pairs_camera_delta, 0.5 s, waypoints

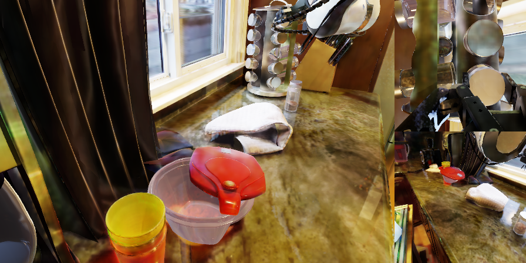R 309 -396 887, -29 -1 96, -94 18 -28, 44. Camera 371, -1 -88 -47

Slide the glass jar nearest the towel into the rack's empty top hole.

position x=+1 y=+1 z=+0 grip=+18
